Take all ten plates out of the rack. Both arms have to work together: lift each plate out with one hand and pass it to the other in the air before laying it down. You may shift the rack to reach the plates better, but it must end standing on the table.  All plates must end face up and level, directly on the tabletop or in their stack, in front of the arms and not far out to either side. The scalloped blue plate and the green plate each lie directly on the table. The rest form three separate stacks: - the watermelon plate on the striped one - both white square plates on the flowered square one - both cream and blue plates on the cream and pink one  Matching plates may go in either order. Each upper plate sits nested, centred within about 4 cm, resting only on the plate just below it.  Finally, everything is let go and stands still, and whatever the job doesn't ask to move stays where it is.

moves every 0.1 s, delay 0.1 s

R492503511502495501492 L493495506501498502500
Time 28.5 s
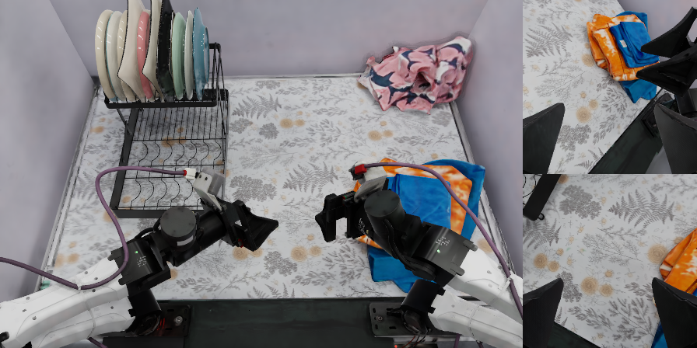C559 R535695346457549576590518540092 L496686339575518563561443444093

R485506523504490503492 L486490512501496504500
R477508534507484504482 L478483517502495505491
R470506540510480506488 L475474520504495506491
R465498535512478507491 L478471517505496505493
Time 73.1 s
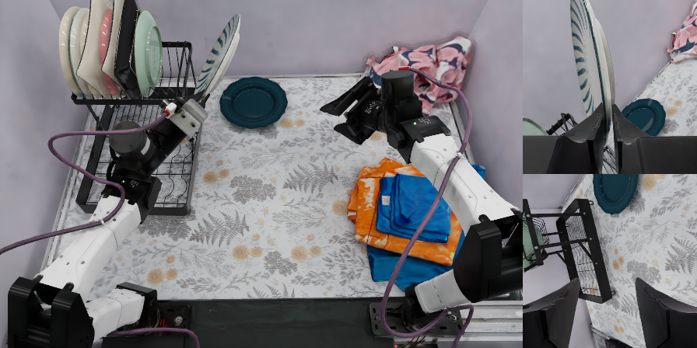C559 R536680396456554572556579474057 L470651389564481574570554453006

R503495466492495496500 L517524479505509514495
R496491466492494496500 L516527479506509516495
R492488466493494496500 L516529478507510517495
R483478469495494497500 L517532477507511517495
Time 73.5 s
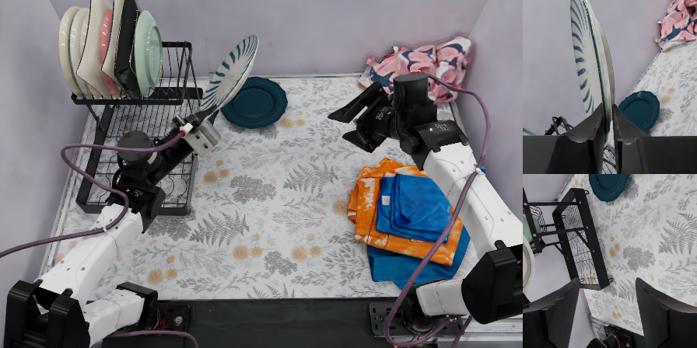C559 R539675387456558569557577471057 L474658385571488570559564451006

R474475472496494497500 L518532478507511517495
R471478476495495497500 L516530478507510516495
R473483481494498496500 L515527479507510516495
R478489484493500496500 L513524480507509514495
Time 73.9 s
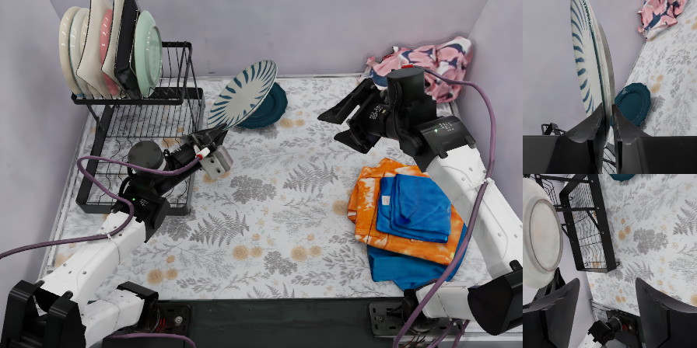C559 R530665379451556566559578478057 L479668380577497563545574449006

R481493488493501496500 L512520482507509512495
R484499492492501496500 L511518484506508510495
R487504496492502496500 L509516486505507509495
R490506498493502496500 L507512487504506507495
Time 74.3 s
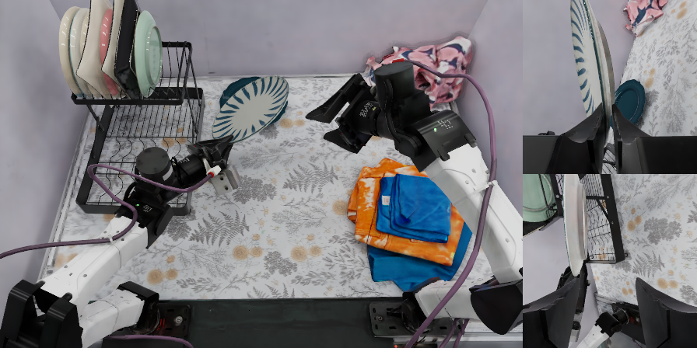C559 R524658374450557565559577478057 L482674377581503559533580451006

R491506498494501496500 L506511488503506506495
R492506498494501496500 L506510489503506505495
R491505499495500496500 L505509489502506504495
R491505499495500496500 L506509488502506504495
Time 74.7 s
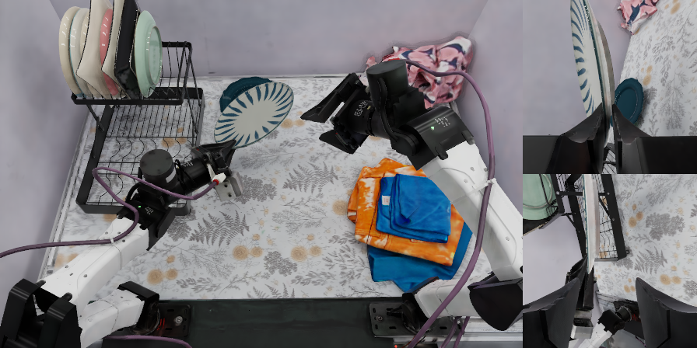C559 R522656373451558565560577477057 L483676375582506558528583452006

R491505499495500496500 L506510488502506504495
R492506500495500496500 L507510488502506504495
R494507501495501496500 L505508489501505503495
R496510502495501496500 L504505490501505502495
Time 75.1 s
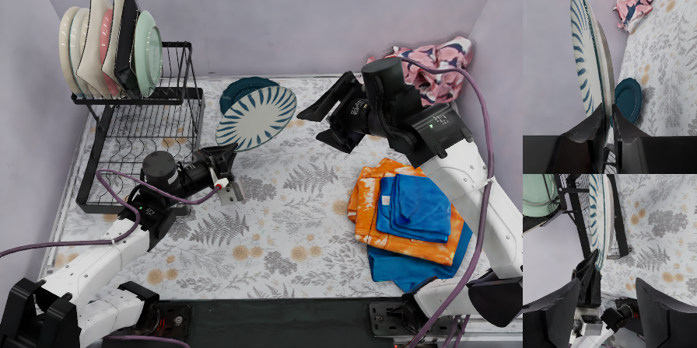C559 R520654372451559564560576477057 L484678374582508556524585452006

R497511502495501496500 L503504491501504501495
R497511502496500496500 L503503492501504501495
R496510502496500497500 L503502492501504500495
R497509502496500497500 L502502492501504500495
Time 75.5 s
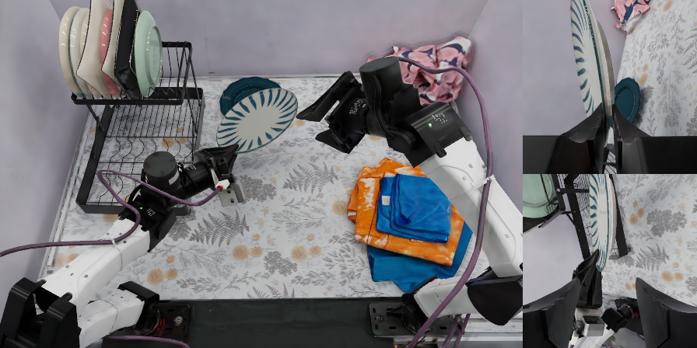C559 R520655372452560564561575475057 L484678374583509556523585452006

R498506501498500498500 L503502492501504500495
L503500494501503500495
L502499497
L501498499
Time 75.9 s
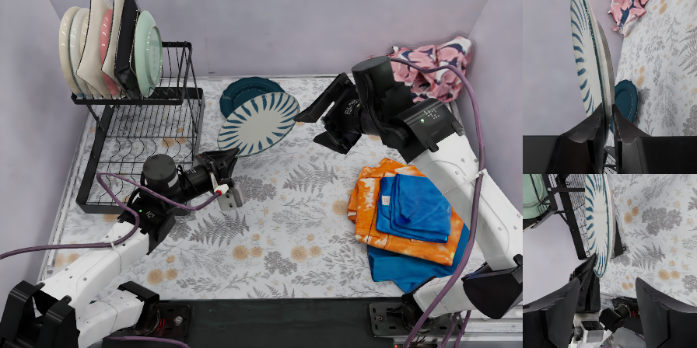C559 R519657373453563562563573473057 L484679372584509553522585452006

hold
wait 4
R497506505499500501500
R493513510
R488521517497500501500
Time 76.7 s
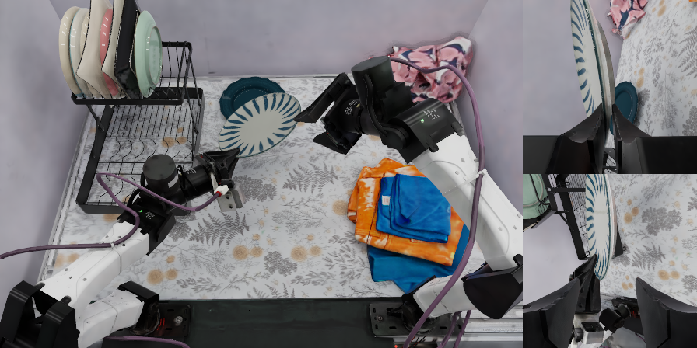C559 R519657373453563562563573473057 L485679372585509553521585452006

R485527522496500501500
R486527520496500501500
R486525518497500501493
R488519515499500502493
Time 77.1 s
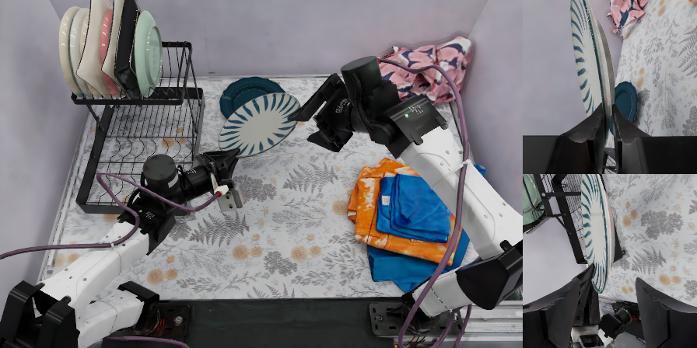C559 R516663377454565561563572470057 L485679372585509553521585452006

R487515515500499502494
R488516513
R489516511499499501490
R490516509498499501490
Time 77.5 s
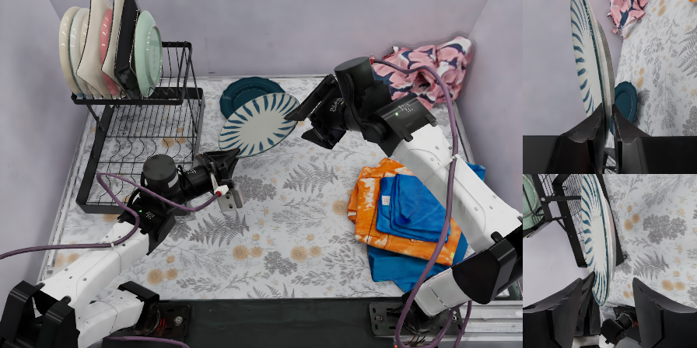C559 R514665380454564561562573471050 L485679372585509553521585452006

R490516509498499501492
R490516510
R491516509
R492515507498499501482
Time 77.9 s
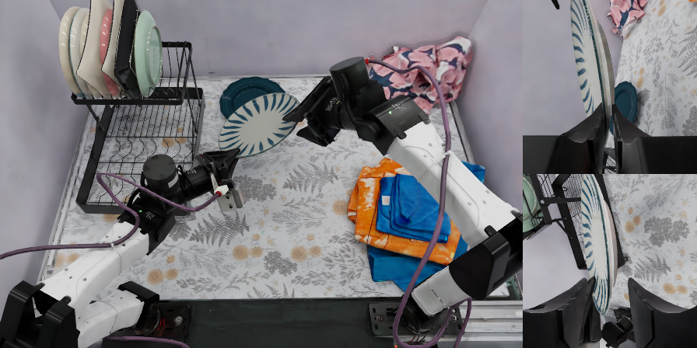C559 R513667382454564561562573471041 L485679372585509553521585452006

R493513505499499501482
R494511503499499501471
R495511502498499501483
R496510502498499500481
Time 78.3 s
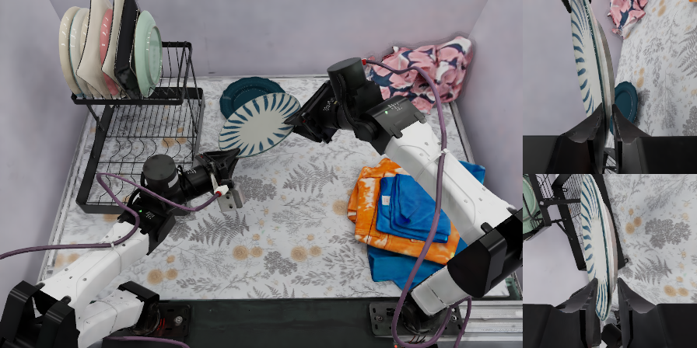C559 R512668383453564561562573471013 L485679372584508553522585452006

R495509502498499501493
R496509502498499501494
R496508502499499500494
R497506502
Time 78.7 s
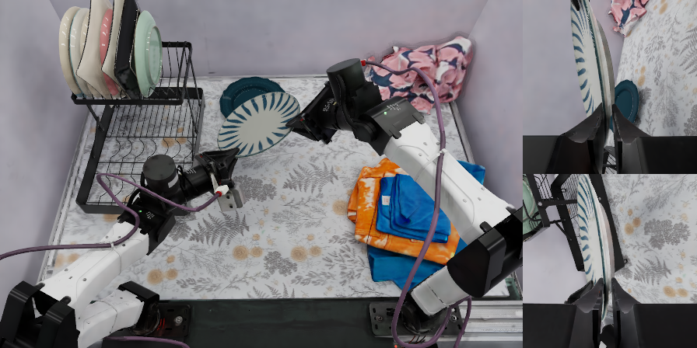C559 R512669383454564561562573470007 L484679372584509554521585452006

R497503501 L502497499
R498501500 L502495499
L502495499
L502495499
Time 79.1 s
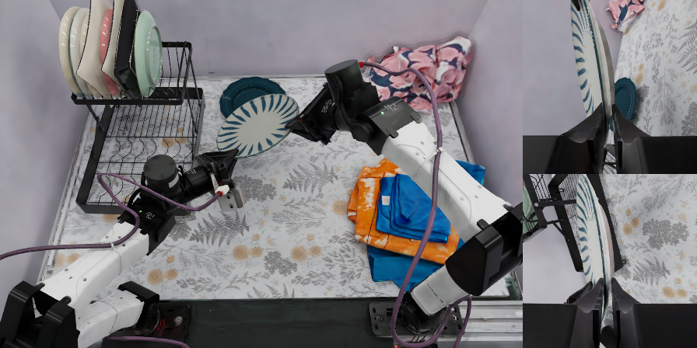C559 R512670384454565561562572470007 L484680372583510554521585452006

L503495499
L503495499
R498499500 L503496499501502498514
R498498500 L504498498501502498507
R497496500 L504501498500502499522
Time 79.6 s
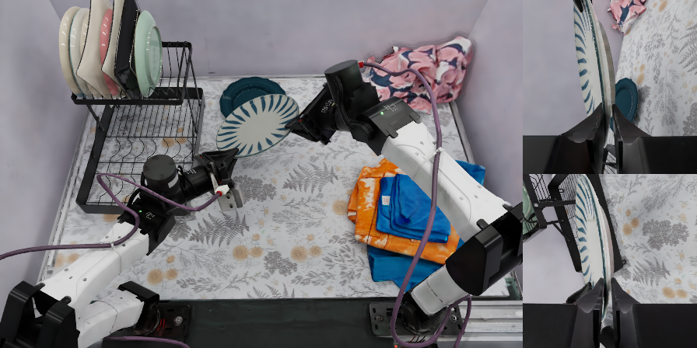C559 R511671384454565560562572469006 L484678372584507554522586454012

R499491499 L502515499496499502512
R500489498 L500521499494498503528
R500486498 L498528499492497505518
R500483498503499500495 L486532494491497505524
